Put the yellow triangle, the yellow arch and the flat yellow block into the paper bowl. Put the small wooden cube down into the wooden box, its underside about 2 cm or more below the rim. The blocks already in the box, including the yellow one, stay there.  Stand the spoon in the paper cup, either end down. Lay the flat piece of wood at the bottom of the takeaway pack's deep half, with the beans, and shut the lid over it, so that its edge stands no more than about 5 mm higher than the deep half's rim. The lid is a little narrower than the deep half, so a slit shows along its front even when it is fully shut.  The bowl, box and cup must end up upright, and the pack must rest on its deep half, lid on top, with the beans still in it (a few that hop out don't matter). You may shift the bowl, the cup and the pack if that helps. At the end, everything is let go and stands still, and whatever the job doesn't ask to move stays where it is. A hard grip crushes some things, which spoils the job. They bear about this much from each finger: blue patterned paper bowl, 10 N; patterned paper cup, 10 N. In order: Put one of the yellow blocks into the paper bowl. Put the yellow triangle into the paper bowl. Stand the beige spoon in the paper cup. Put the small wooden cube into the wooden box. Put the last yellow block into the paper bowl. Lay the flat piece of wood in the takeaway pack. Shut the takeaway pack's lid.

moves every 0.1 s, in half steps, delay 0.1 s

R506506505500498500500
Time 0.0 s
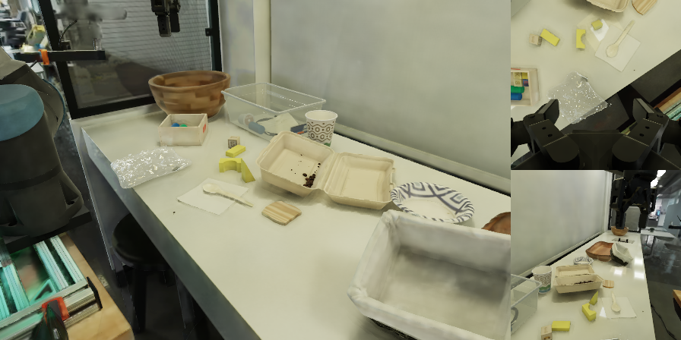C527 R453516444500600501500501400085

R525520517500488500500
R549544533500476500500
R571570552500464500500
R581598569500456500500
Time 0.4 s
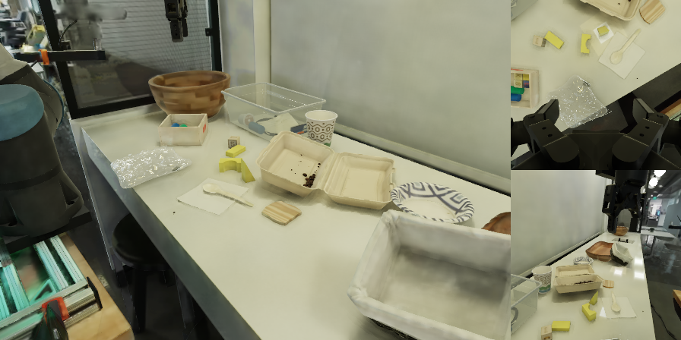C527 R459521448501600501509501400085

R584622582498448501500
R578646589498442501500
R566664593498440501500
R551676592498438501500
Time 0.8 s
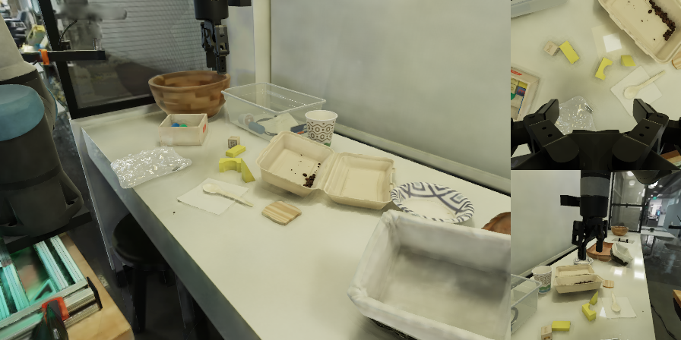C527 R475543463501600501541501409085

R533680588498440501500
R514676576498442501500
R498662564498450501500
R487640550498456501500
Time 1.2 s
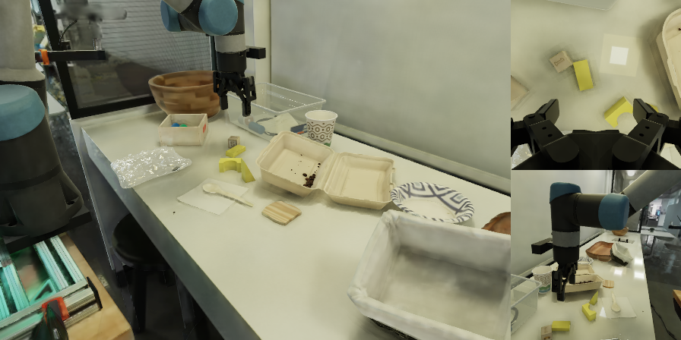C527 R482574479501600501572500430085

R483610535498468501500
R486570518498480501500
R489534506500492503500
R490512497
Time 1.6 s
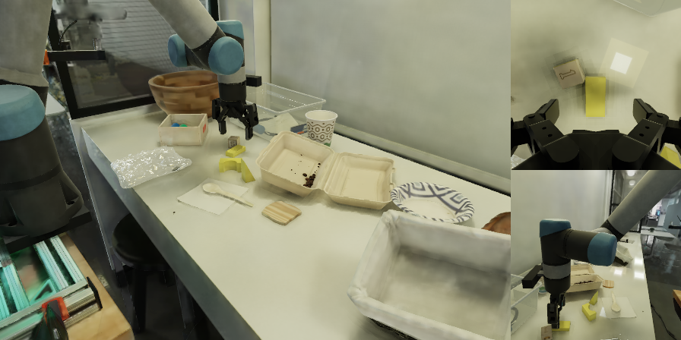C527 R481591486501600502583500445085

R492506496
R492506496
R495504496
R495504496
R495504496
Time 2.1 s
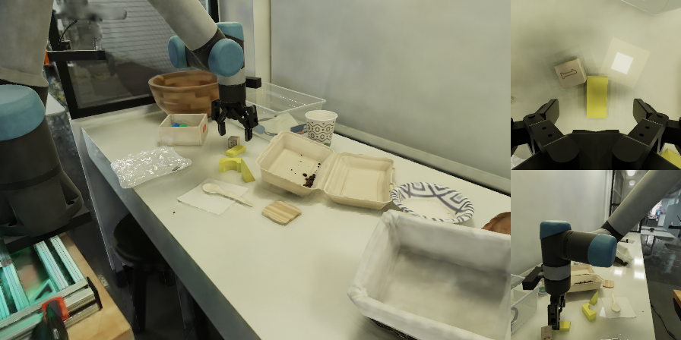C527 R481592486500600502584501445085

R496502498
hold
hold
hold
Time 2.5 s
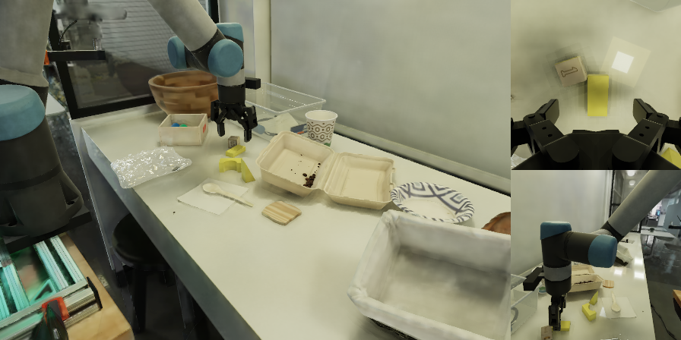C527 R480592485500600501584501445085

R502512499499504498460
R503524498499508498460
R503524498500508500460
R502524499500504500474
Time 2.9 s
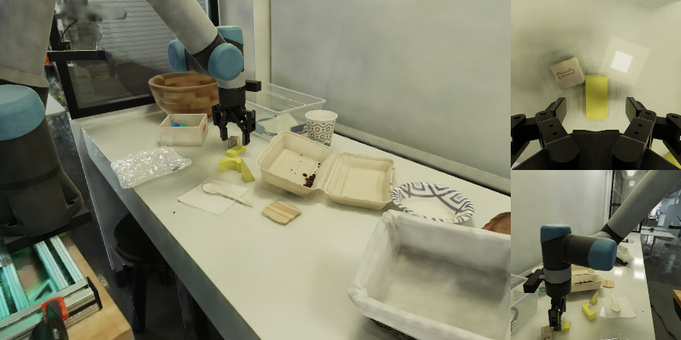C527 R480594485501600501582500443061

R502526499500500500489
R502526499
R500518500
R500514500
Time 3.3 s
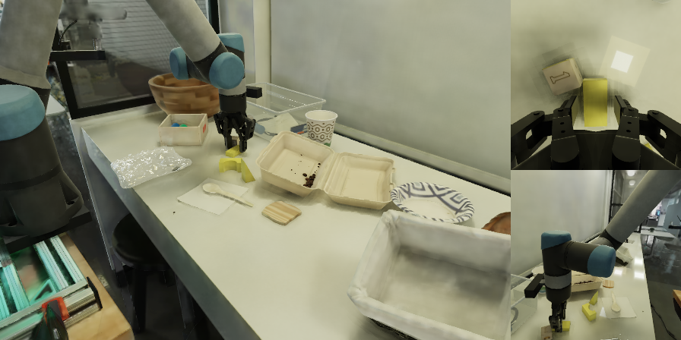C527 R481599485501600501582500442042

R499508498
R499500498
R499496498500500500473
R500496500500500500473
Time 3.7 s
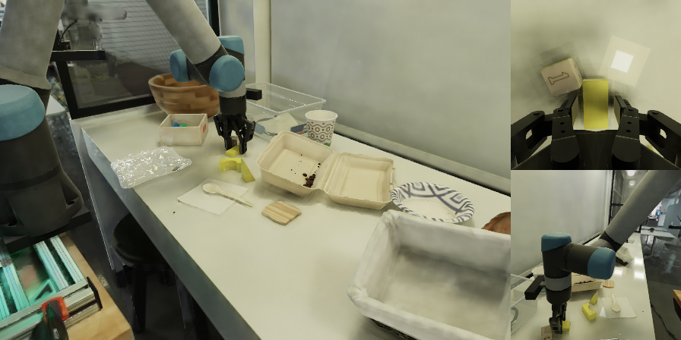C527 R480600485500600501582500442042

R501498502500500500474
R501498502500502500488
R501498502500502500489
R500498500500500500489
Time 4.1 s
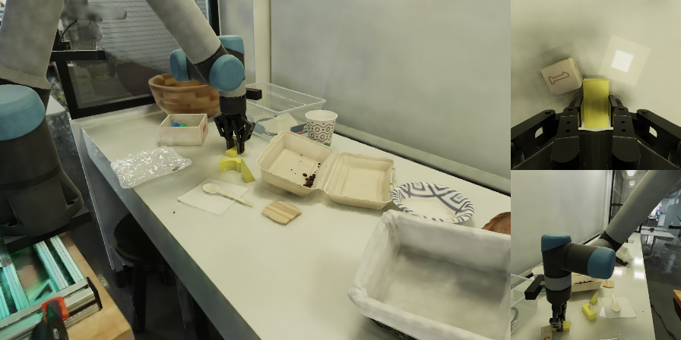C527 R480600485500600501581500442027

hold
hold
hold
hold
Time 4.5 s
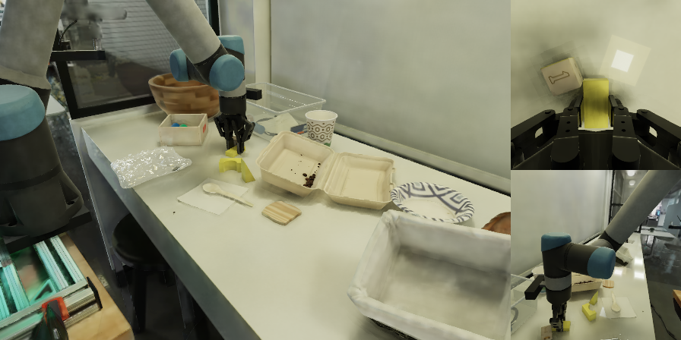C527 R480600485500600501582500442027

R502490499
R502482496
R504474495
R504470492
R504468492
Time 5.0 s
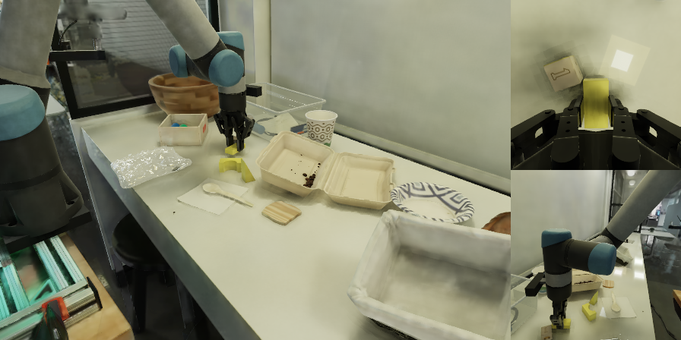C527 R480596484500600501582500442027

R504466492
R504468492
R504468492
R504480495
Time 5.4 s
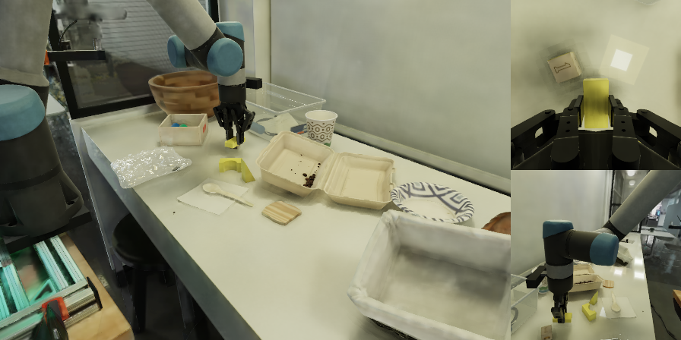C527 R481591483500600501582500442027

R503490498
hold
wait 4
R535486494500504500490
R608450477500512500490
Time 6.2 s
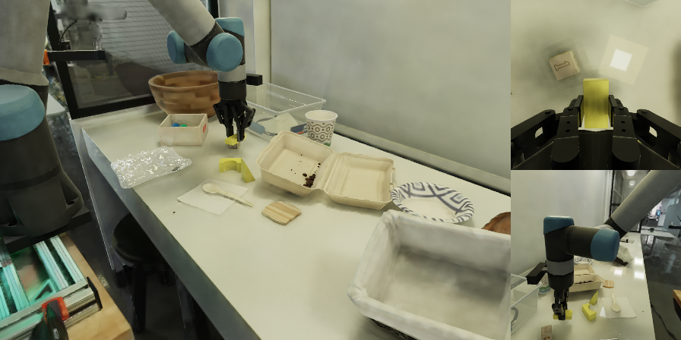C527 R482589482500600501582500442027

R671418455500518500490
R656422452500516500490
R582460469500508500490
R520492490
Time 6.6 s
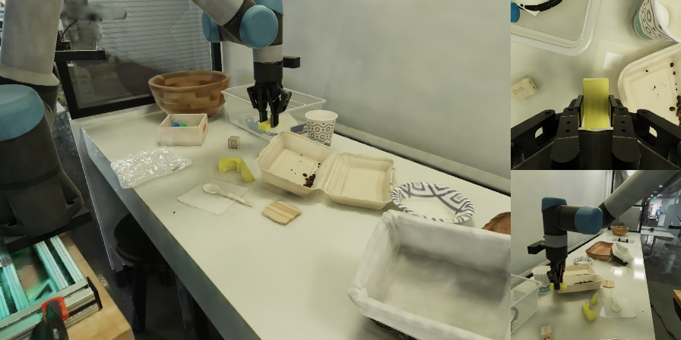C527 R506576476501600501576500435027

R499506498
R497504500
R497504500
R498504501
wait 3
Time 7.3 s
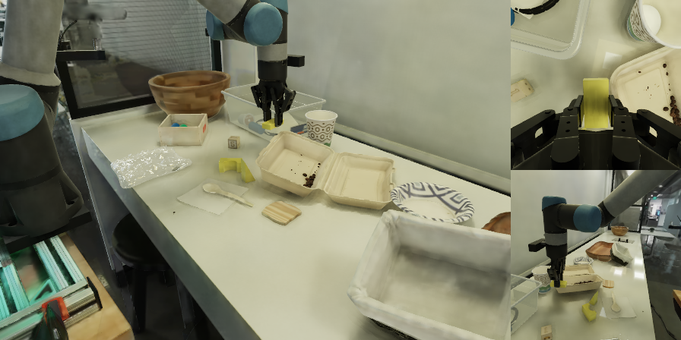C527 R508576475501600501576500435027

hold
R521502492500502500490
R580504463500508500490
R656510419500518500490
R723516364500526500490
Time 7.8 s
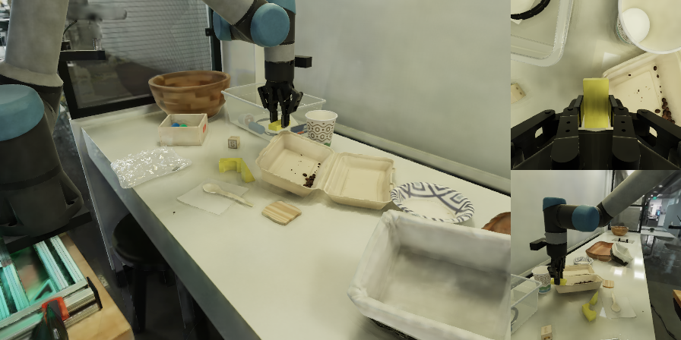C527 R516576471501600501574500432027

R755526311500530500490
R669518362500520500490
R659526338500520500490
R660532302500522500490
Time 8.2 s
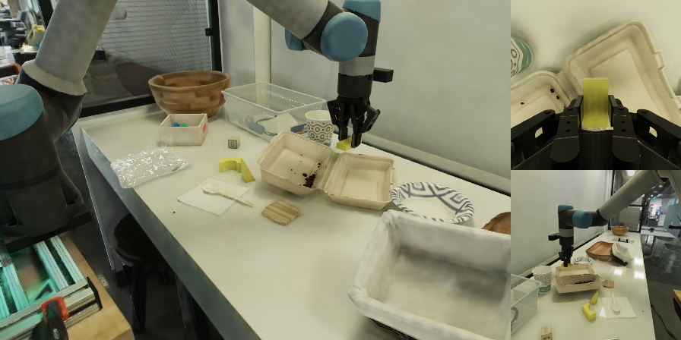C527 R554580444501600501562500422027

R639528325500520500490
R603526337501518502490
R582524349501514502490
R581526343500514500490
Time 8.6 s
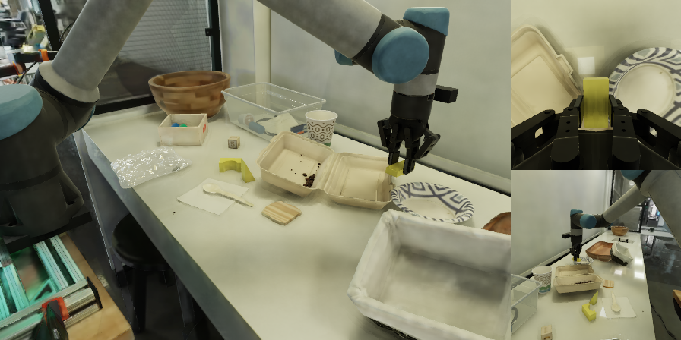C527 R577585413501600501552500415027

R534514428500506500490
R507504480
hold
hold
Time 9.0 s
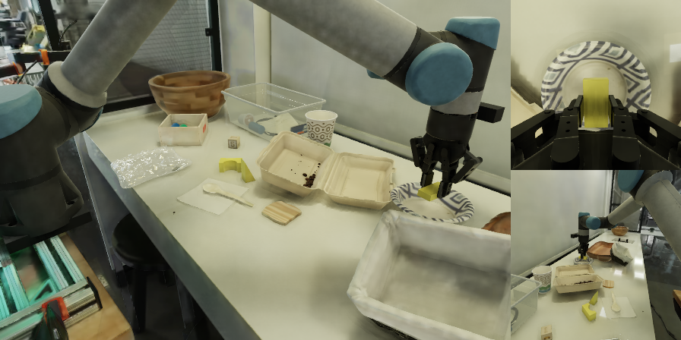C527 R584587399500600501549500413027

hold
R499512498
R500524500
R498534501
R498528501
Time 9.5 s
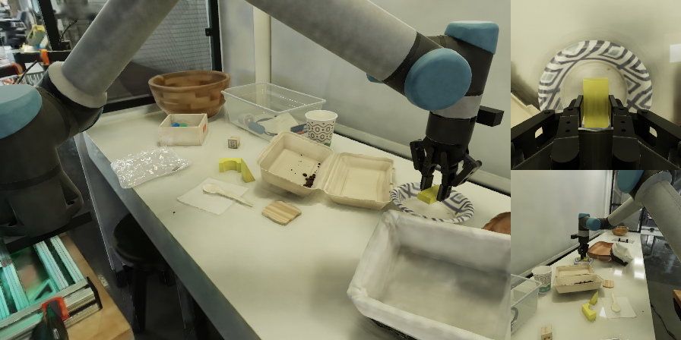C527 R584590399501600501549500413027

R497526500
R498528501
R497530502
R497530502
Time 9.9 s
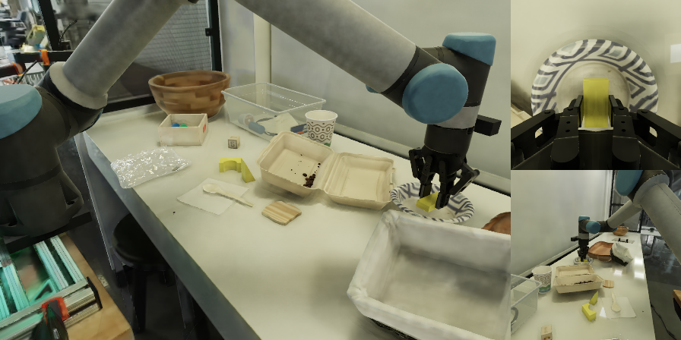C527 R584594399501600501549500413027

R496524501
R496520501
R497514502
R498510501
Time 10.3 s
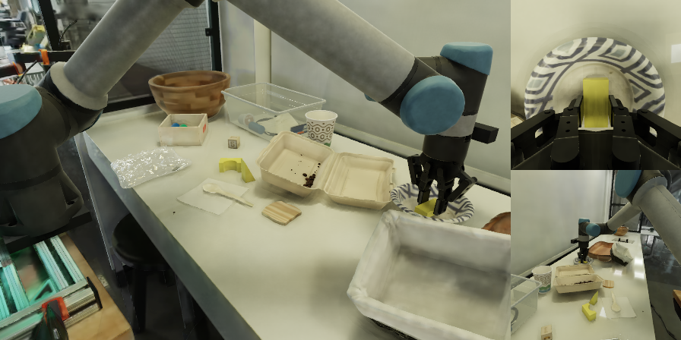C527 R584598399501600501549500413027

R498508501500500500514
R498504501500500500510
R498504501500500500510
hold
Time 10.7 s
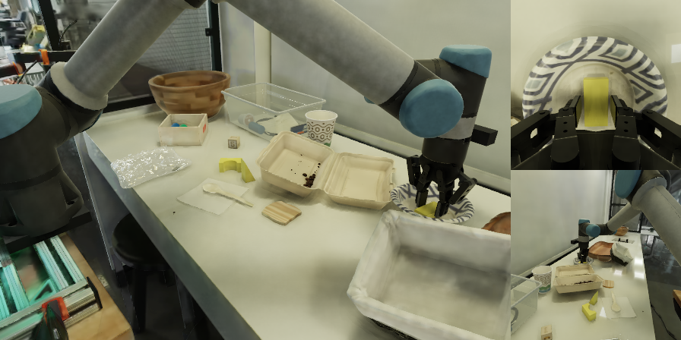C527 R584598399501600501549500413036

hold
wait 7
R500488500
R500476500
R500464500
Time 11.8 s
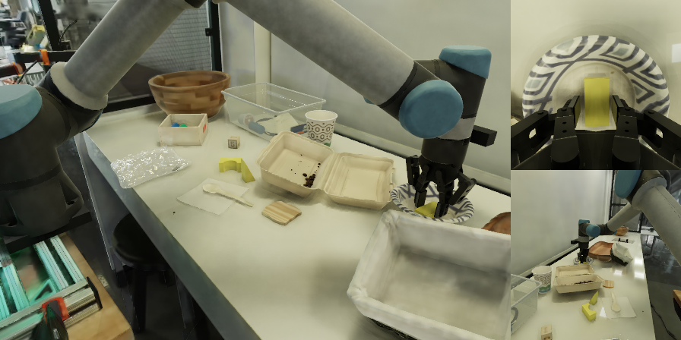C527 R583598399500600501549501413037

R503472500
R504468499499500498506
R504464499499500498506
R506466498500500497506
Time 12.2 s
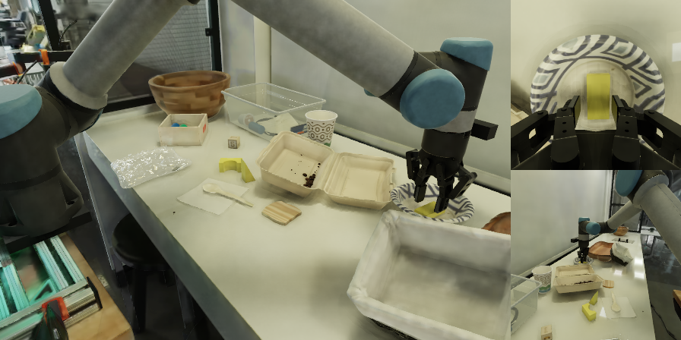C527 R583595399500600501549501413040

R507478500
R507486500
R504486499
R504486499
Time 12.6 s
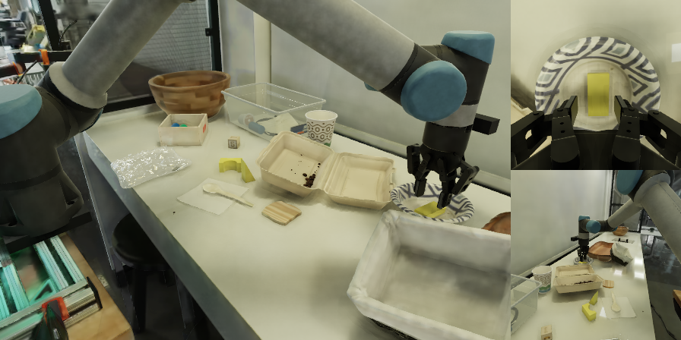C527 R583593399500600501549501413043

R503490498
R502496499
hold
hold
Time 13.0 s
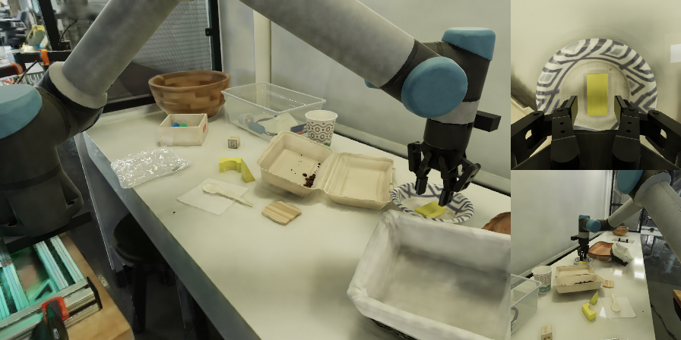C527 R583591399501600501549500413043

hold
R497496502
R487492512500502497500
R470484530501502494500
R450478547501502492500
R430470560502502489500
R410468569503504488500
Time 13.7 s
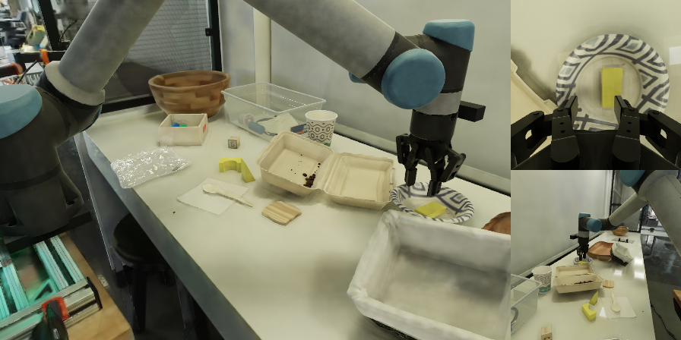C527 R578588405505600501548499412043

R393466577504506485500
R375466580505506484500
R360466579507504482500
R346470577510504483500
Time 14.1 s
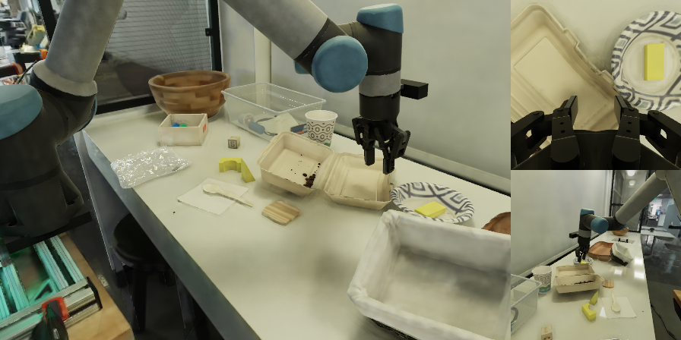C527 R558581418515599503544496410043

R338474573510504483500
R331478568510504483500
R331484561508504484500
R335490550509504486500
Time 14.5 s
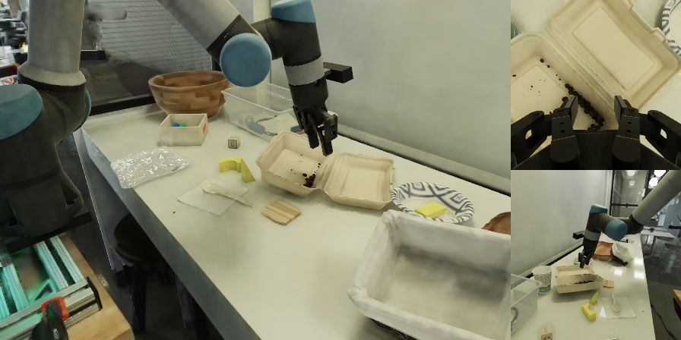C527 R528576431526596509542497409043

R347494542509504488500
R364496531509502488500
R385500526507502492500
R410504517505500494500
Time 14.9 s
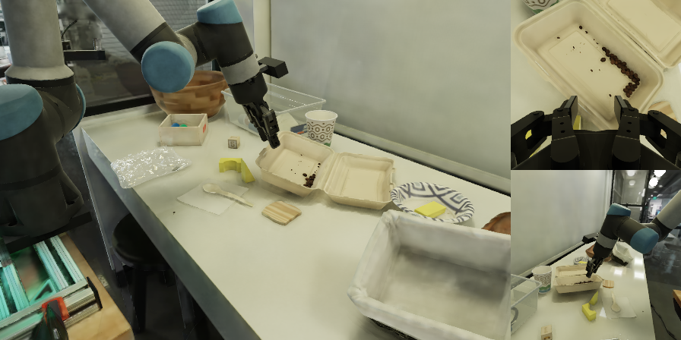C527 R502574438534593513540498408043

R444504512
R474504505
R491504502
R496506501
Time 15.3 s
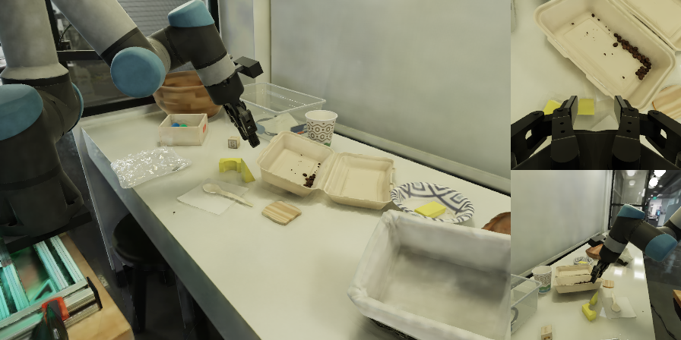C527 R493574440537592515540499408043

R496506501
R497504500
hold
hold
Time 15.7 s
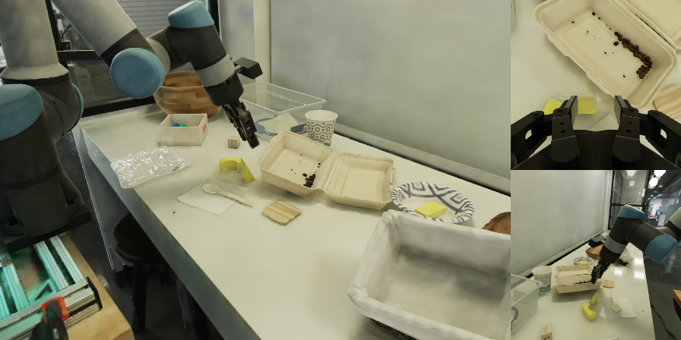C527 R492575440536592515540499408043

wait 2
R491512502
R471538504503500498500
R450556507505502496500
R452550506
R474524505
